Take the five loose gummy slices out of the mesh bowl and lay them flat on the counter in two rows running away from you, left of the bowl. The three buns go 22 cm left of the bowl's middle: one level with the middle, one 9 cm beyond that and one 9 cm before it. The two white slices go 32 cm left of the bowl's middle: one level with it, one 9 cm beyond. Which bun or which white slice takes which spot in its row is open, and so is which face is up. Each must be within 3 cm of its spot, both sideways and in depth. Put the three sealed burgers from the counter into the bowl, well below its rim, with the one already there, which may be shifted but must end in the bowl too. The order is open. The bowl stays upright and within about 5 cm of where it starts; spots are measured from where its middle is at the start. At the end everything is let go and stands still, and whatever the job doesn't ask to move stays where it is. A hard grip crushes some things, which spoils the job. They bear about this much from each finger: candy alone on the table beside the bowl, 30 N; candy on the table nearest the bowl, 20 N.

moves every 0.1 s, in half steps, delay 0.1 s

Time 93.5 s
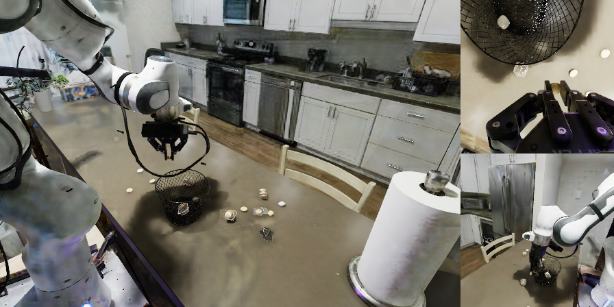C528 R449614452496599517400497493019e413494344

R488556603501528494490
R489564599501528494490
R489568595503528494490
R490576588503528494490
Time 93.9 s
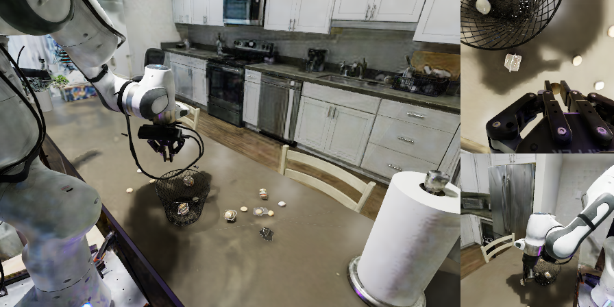C528 R445623462498599515400498505019e417495358

R494578578505526495490
R495572570505524495490
R496560562505520495490
R497548554506516497490
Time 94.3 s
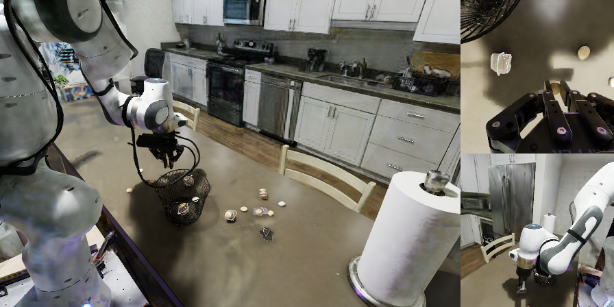C528 R444635468501599514401499516019e421498370

R500538548506512497490
R503530541506510497490
R503524537507510495490
R503518537507508495490
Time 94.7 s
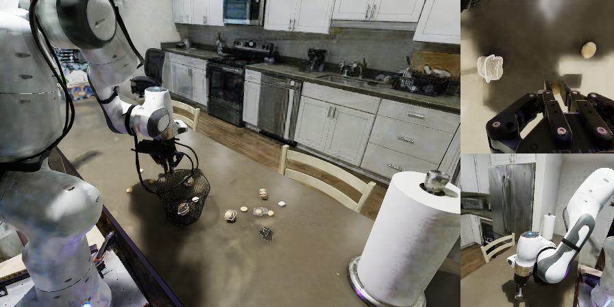C528 R443642471501599514402499520019e423501377

R501516534507508495490
R501514534506508497490
R504514533506508497490
R504512533506508497490
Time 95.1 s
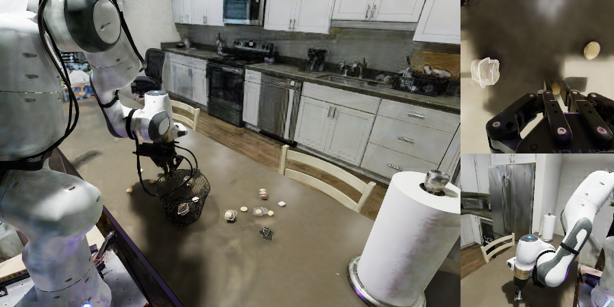C528 R443645471502599513403499522019e424502379

R504508533509506495490
R504502533509504495490
R502498531506504497490
R502496529506504497490
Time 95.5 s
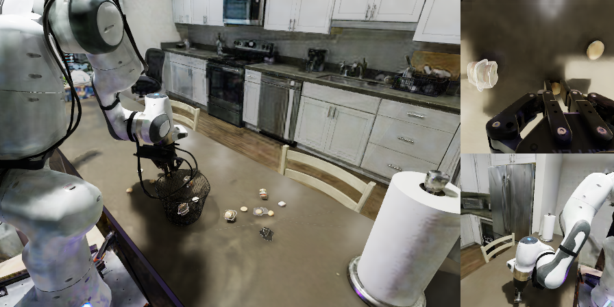C528 R443647472502599514403499523019e424503381

R502494529506504497490
R502494529506504497490
R501496524506504497514
R500500518504502499513
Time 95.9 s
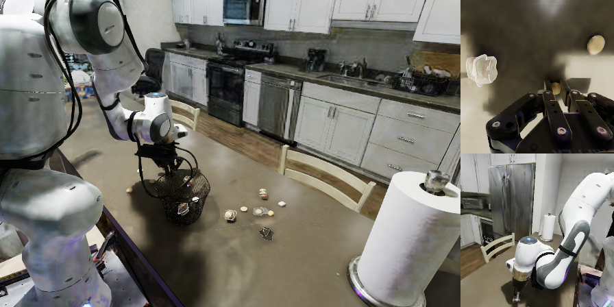C528 R443646474503599515403500524019e424503381

R499502510502502498513
hold
hold
hold
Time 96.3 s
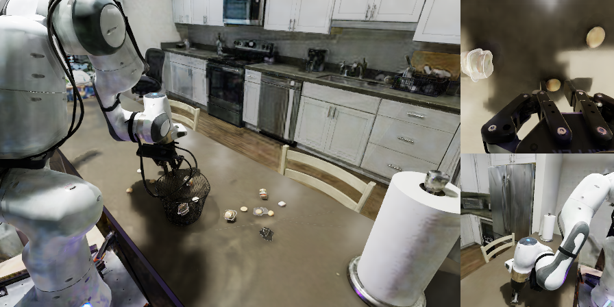C528 R443646476504599517403500525032e424504382

hold
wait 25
R502464486500502502500
R503430476500506500500
R512394453500516502500
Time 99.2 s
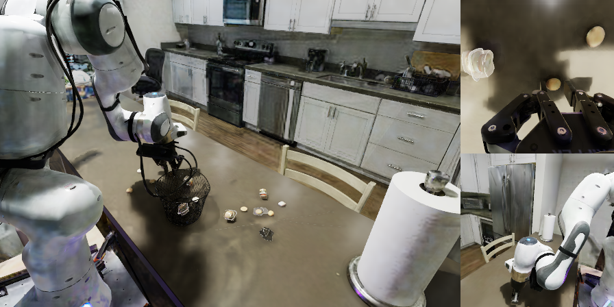C528 R443644475505598517403501525032e423502379

R519372430498526502500
R530368407497534504500
R537376390499536504500
R539402390499534504500
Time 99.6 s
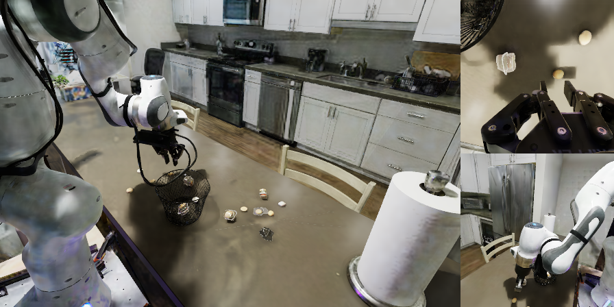C528 R447628468507598516407501536032e419497366

R536426394499530504500
R533444403499528504500
R521466432499520504500
R525478435499520504500
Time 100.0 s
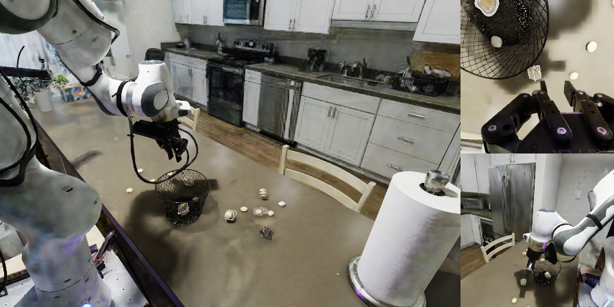C528 R455615452510598515413501550032e414494347

R531484432499522504500
R543486421499524504500
R534488438499520504500
R536504440500520502500
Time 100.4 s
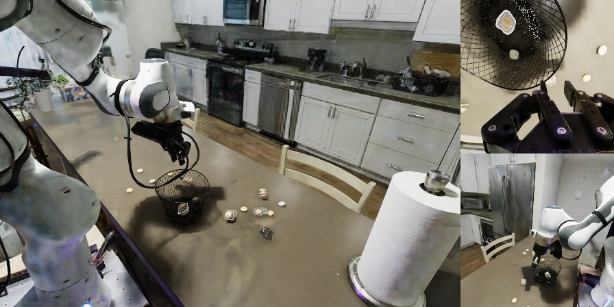C528 R460614444511598514418501557032e411494340

R538520440500520502500
R547534436498522502500
R538528455500518500500
R538542469500518500500
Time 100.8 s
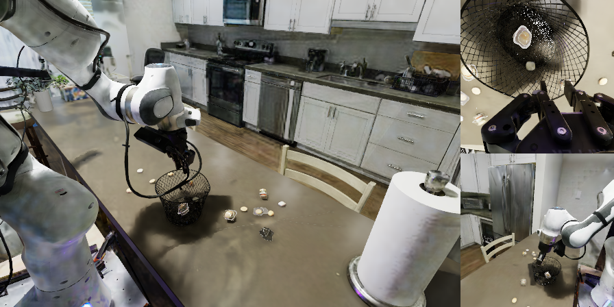C528 R465617435510599512424500565032e410494336

R535556480502518498500
R536568487500516498500
R534568490500514498500
R531564498500510500500
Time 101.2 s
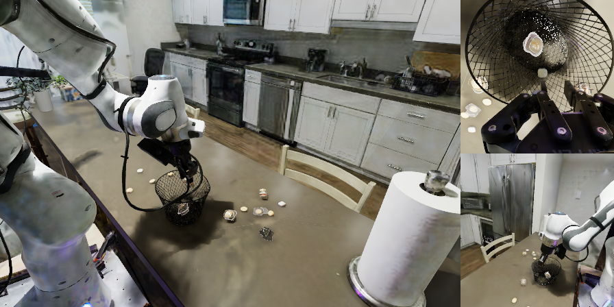C528 R468624430512599512429500571032e411494339

R526554505500506500500
R523546509
R521540511
R521534511
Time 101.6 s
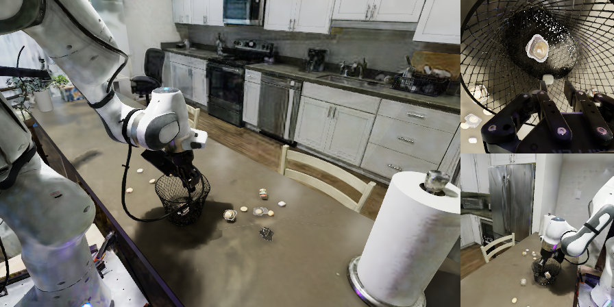C528 R470631429512599512431499572032e415493345

R521530511
R521528511
R521526511
R521526511
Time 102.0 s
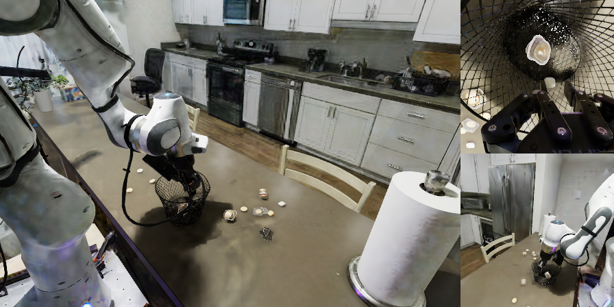C528 R470635429512599512431499572032e417494349

R519520511
R519516511
R519510511
R519508511
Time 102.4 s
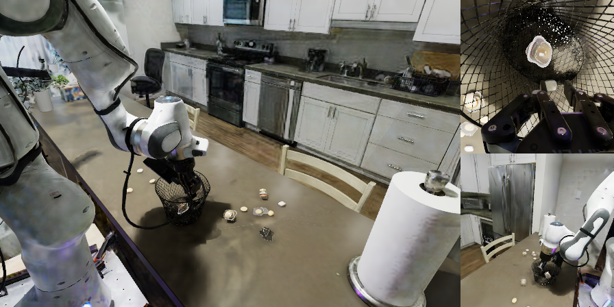C528 R471637429512599512431499572032e419494351

R519506511
R519506511
R515506510
R509506509
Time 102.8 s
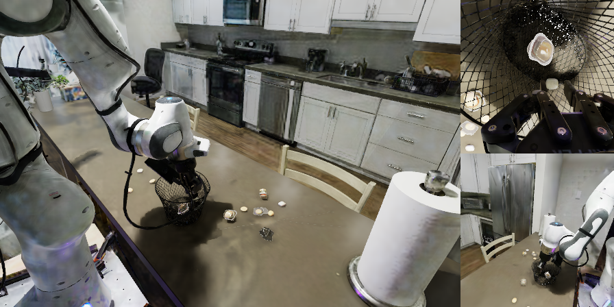C528 R472637429512599512431500573032e419494352

R503504506
R499502504
hold
R496496499
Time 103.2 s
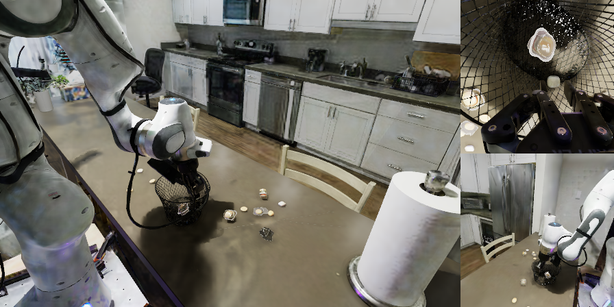C528 R473638430512599512432500573032e421494354

R498496500
R498496498
R498496498
R498496498
R498496498
R498496498
R498496498
R498496498
R498498498
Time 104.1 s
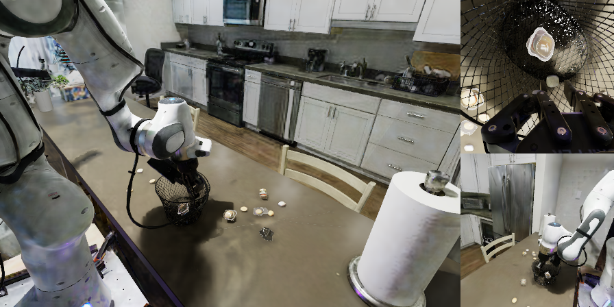C528 R473638431512599512432500573032e420494354

R499500496
R497500496
R497502496
R497502496
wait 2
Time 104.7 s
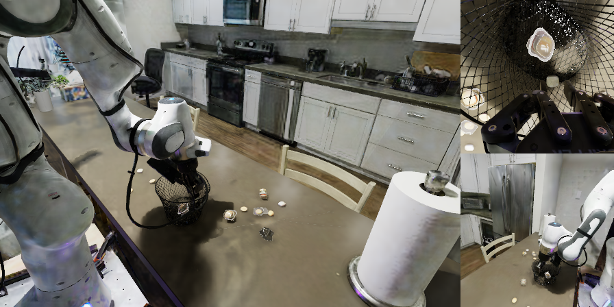C528 R473638430512599512432500573032e420494353

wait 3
R502506502
R502510502
R504516503
R503520504
R505526507
R507528509
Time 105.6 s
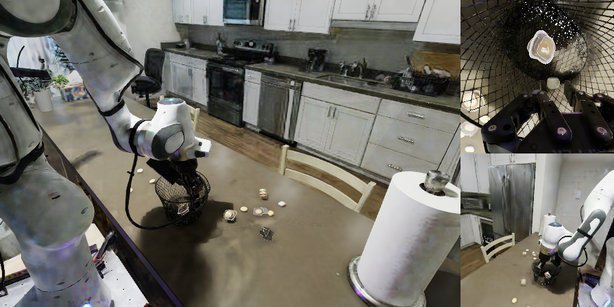C528 R473638430512599512432500573032e420494354

R507530509
R507532509
R507530511
R507530511
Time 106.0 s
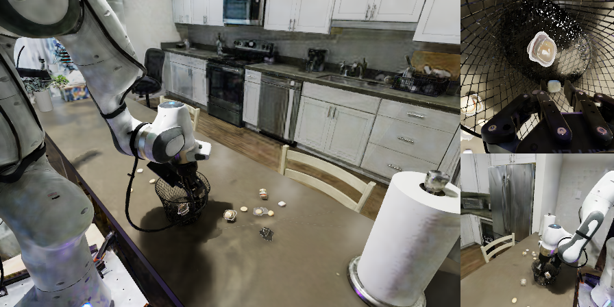C528 R473641430512599512432500573032e422495356

R507532511
R507528511
R507526509
R507522511
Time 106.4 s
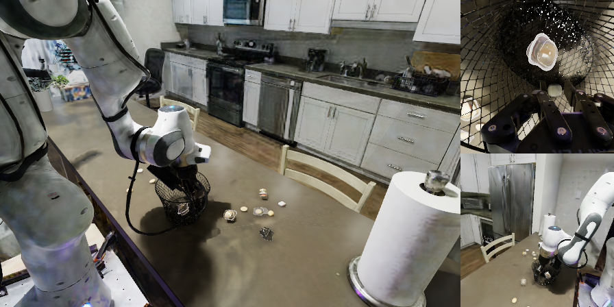C528 R473643430512599511432500573032e423495358

R509518511
R509516511
R509514511
R509512511
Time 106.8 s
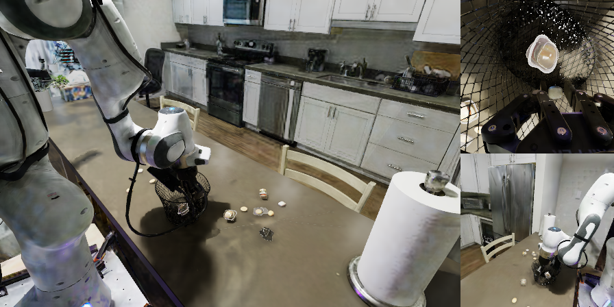C528 R472645430512599511432500573032e424496359

R509512511
R509512511
R507510511
R505508509500500500479
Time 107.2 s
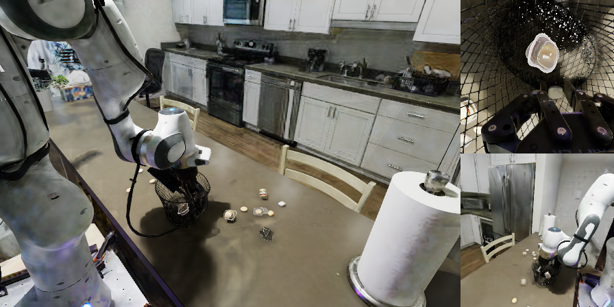C528 R473645430512599512432500573032e425496360

R503504506500500500479
R502502502500500500483
R498502500498500500492
R498502498498500500492
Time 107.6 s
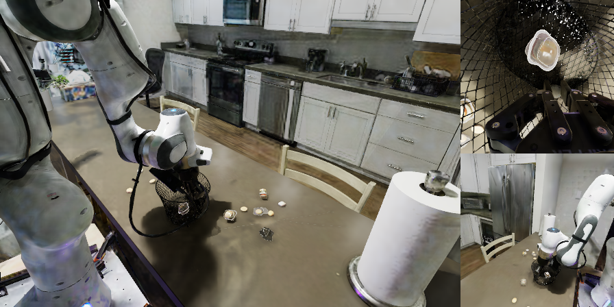C528 R474646431512598512432500573020e426496362

R498502498498500500492
hold
hold
R499502496
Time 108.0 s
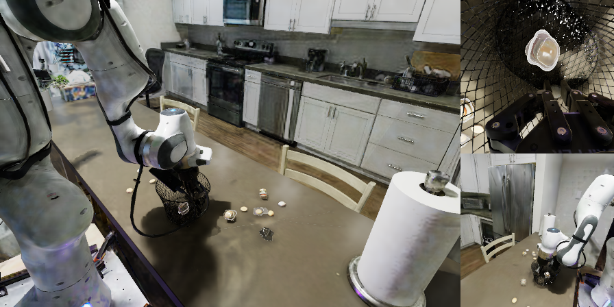C528 R474646431513598512432500573020e426496362

hold
R499502496
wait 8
R493464493
R485426490
R474380497
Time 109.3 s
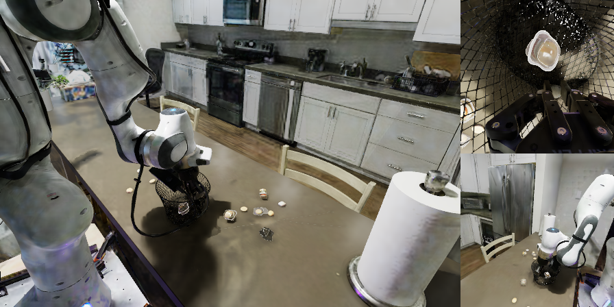C528 R473646431512599510432501573020e425496360

R462340511
R466362516508498499490
R449366532510496499490
R436374544508494499490
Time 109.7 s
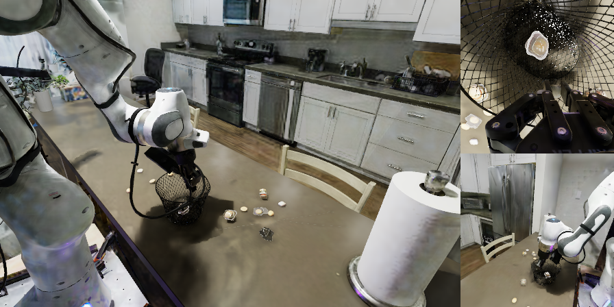C528 R471630431513599508433503574020e416494348

R425400563508492501490
R423422577508494501490
R424444583508496503490
R443464563506498503490
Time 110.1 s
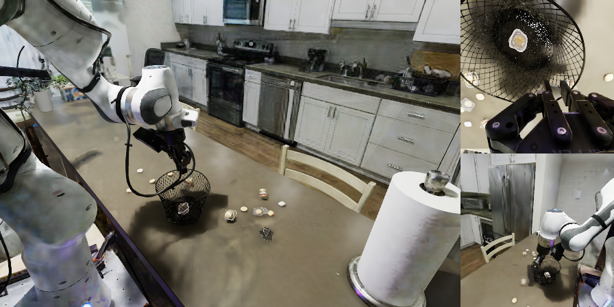C528 R462617439514599509430503572020e410494340

R447480568506498503490
R448492576503498504490
R442500587503498504490
R452500576503498504490
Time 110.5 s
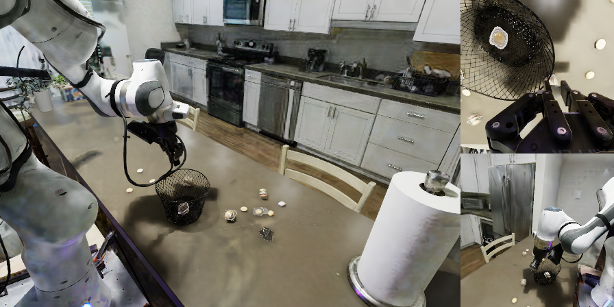C528 R454616447514599510429503571020e410494343

R451506578503498504490
R451512582504498503490
R448516592506496503490
R457510579506496501490
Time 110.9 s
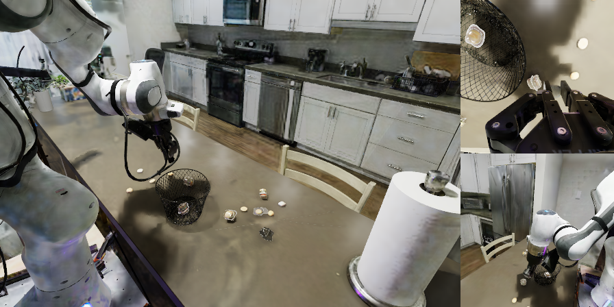C528 R448618456512599509429502570020e412494351

R459516583506496501490
R458520587508496501490
R453526597508496501490
R459520581508496501490
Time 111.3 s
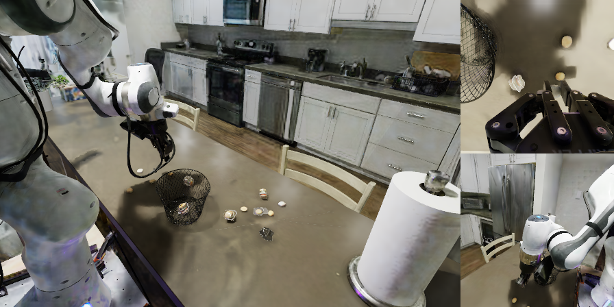C528 R442622464512599509428503569020e415495360

R457524583508496501490
R456528587508496501490
R453532593508496501490
R459524579508496501490
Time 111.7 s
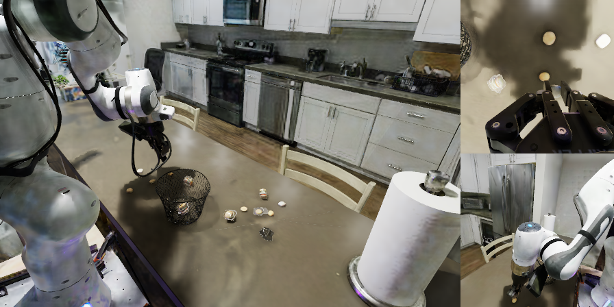C528 R436628473512599509427503569020e419498369

R459532581508496503490
R459536579508496503490
R459538579508494503490
R462536576508496501490
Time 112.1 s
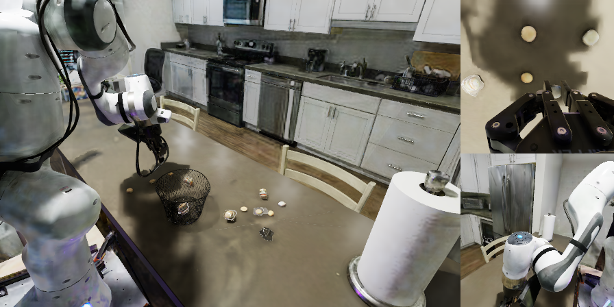C528 R431634481512599509426503568020e422502379

R467534564508496501490
R475528553508496501490
R482522544508496501490
R487514539508498501490
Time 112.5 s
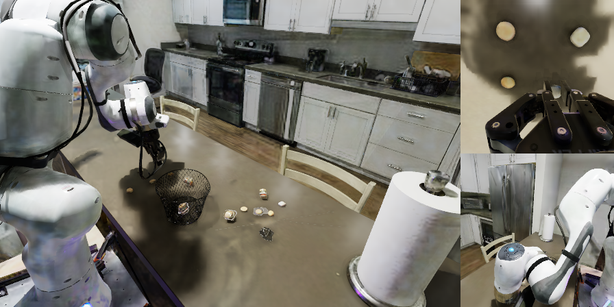C528 R428642487512599509426503567020e424506387

R489508537508498501490
R487504535508498501490
R488502533510498501490
R488502533510498501490
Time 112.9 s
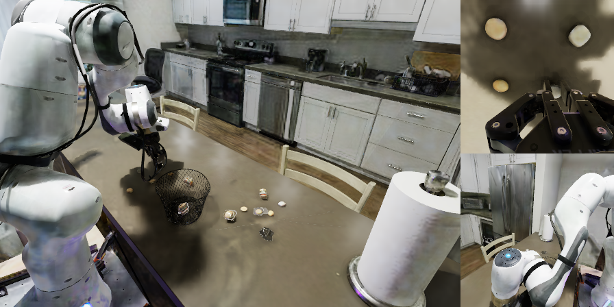C528 R427646489512599509426503567020e424509390

R488502531508496501490
R488498529508496501490
R488494527508498501490
R488494527508498501490
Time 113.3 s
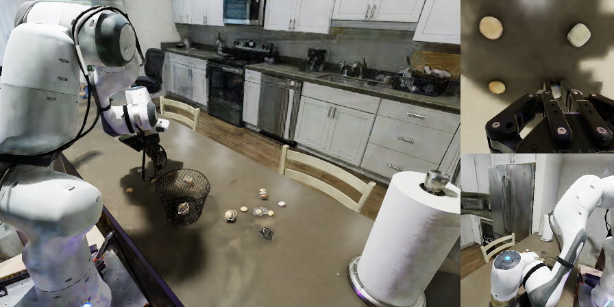C528 R427647489512599509425503567020e424510392

R488494527508498501490
R488494527508498501490
R488494527508498501490
R489496523508498501514
R494494513504498501512
R497496506502498500511
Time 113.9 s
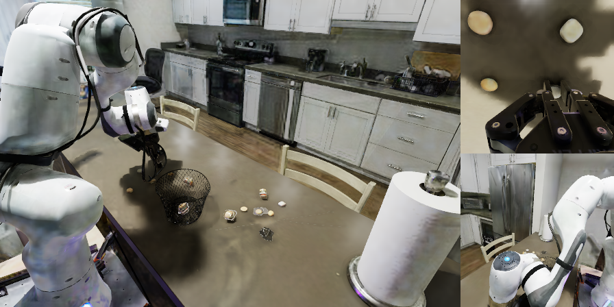C528 R425647492511599512425501566024e424510392

R502494500
R504494497
R503494496
R503494494
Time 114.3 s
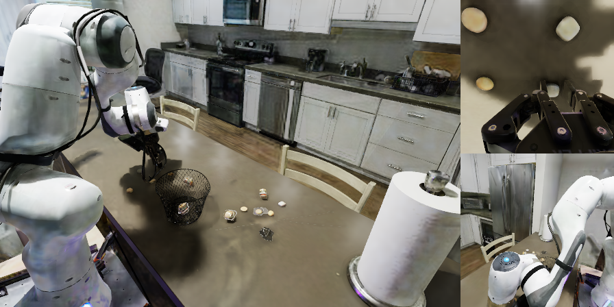C528 R425647493511599513425500566031e424511393

R501494494
R501494494
R501494494
R501496494
R501496494
R501498494
R501500494
R501500494
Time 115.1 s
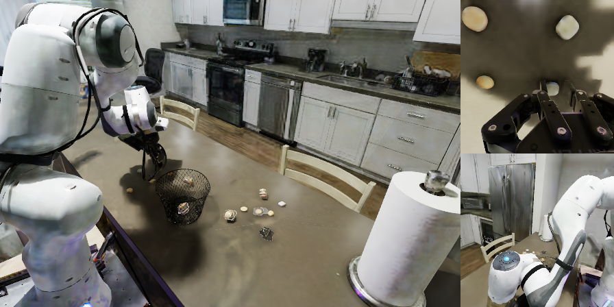C528 R425646493511599513425500566031e424510393

R501500494
hold
hold
hold
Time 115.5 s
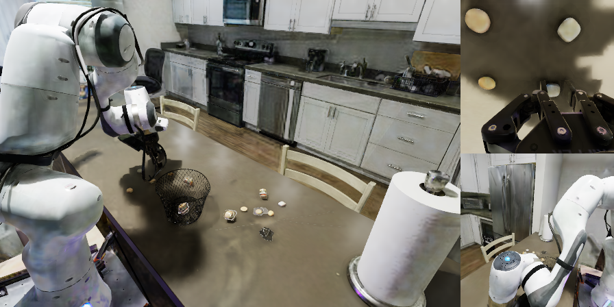C528 R425646493511599513424500565031e424510392

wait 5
R510480485
R524460471
R543452453497498504500
R556452439493498505500
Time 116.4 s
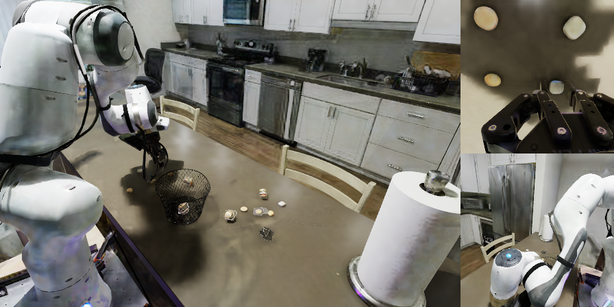C528 R428644491511599513424500565031e424509390

R557460435493496505500
R559470433491496507500
R558478431491494507500
R553482438491494507500
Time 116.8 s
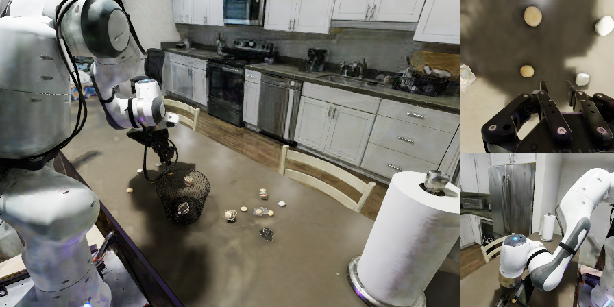C528 R438638483509599510423500563031e426504382

R555486439491494507500
R556486439491496509500
R552488442493496509500
R556488443493496507500
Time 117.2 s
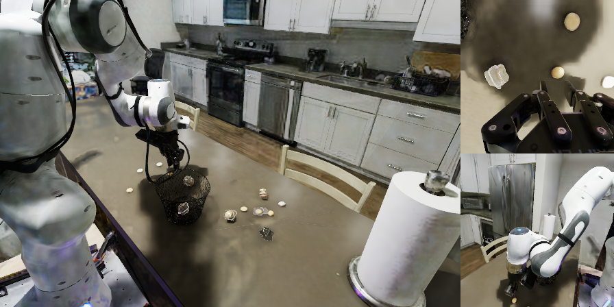C528 R448637473505600506421501561031e427502377

R551488446493496507500
R547490452493496507500
R537490463495496505500
R530492470497498504524
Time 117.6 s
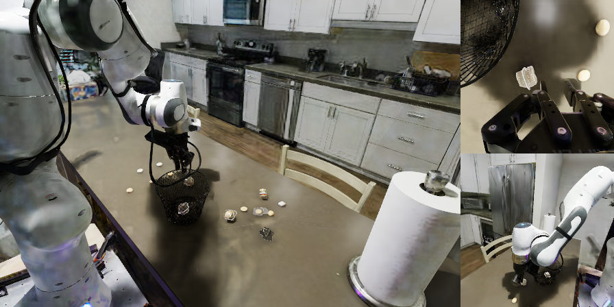C528 R457636465502600502419501559031e428500373

R523494477497498504524
R521494479497500504521
R518494482497500504511
R516494486
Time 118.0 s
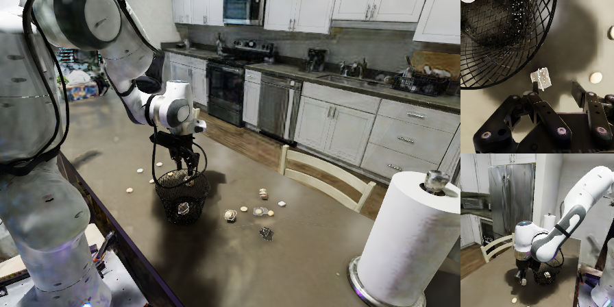C528 R461636461501600501418501558054e428500372

R516494488
R514494488
R514494488
R511494489
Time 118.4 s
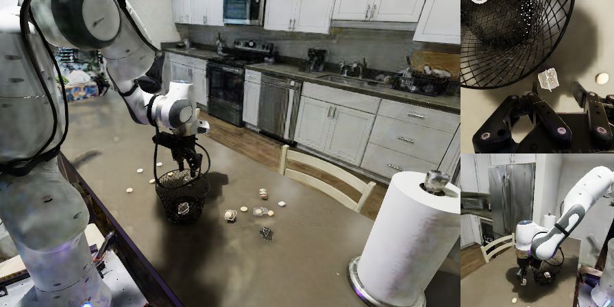C528 R464636459501600500418501557055e428499371

R507494495
R504494499
R502494500
R500494500
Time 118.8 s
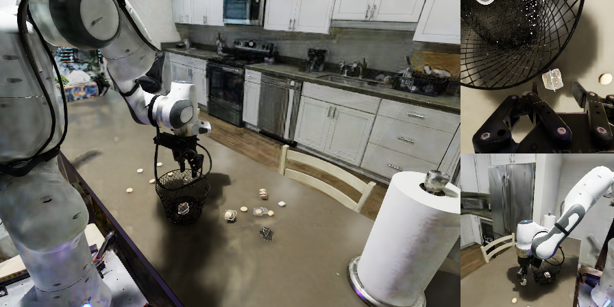C528 R465636458501600500418501557055e428499370

R500494500
R502496500
hold
hold
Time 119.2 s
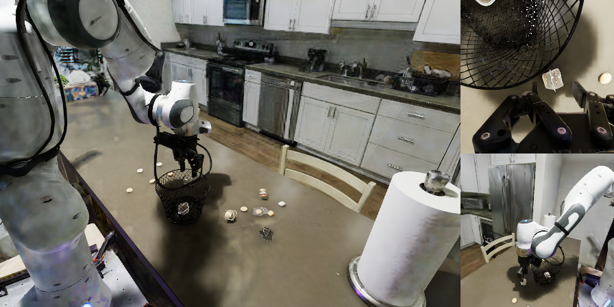C528 R465635458500600500418500558055e428499370

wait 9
R499510504
R497520504498502502500
R497534504498504502500
R497548506498506502500
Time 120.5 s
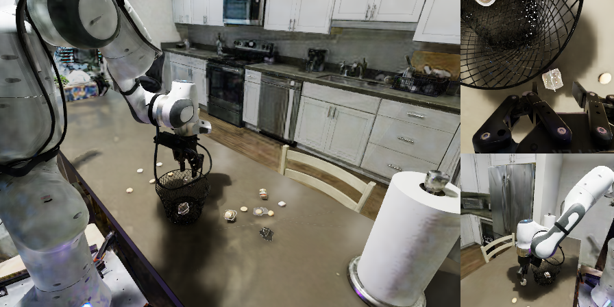C528 R465635458500600500418500558055e428499371

R499556508500506500500
R502560512502506498500
R504554515502506498500
R506546513503506496500
